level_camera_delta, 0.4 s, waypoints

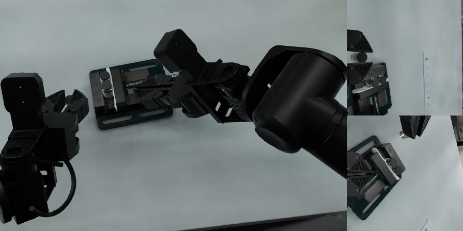R -58 724 405, -65 68 34, 46 -1 89, 5. L -187 679 365, -2 64 77, 100 0 3, 18. Camera 771, 0 90 44, 100 0 0

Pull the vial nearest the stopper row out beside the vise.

R503506498499501498499 L484528489499500500490
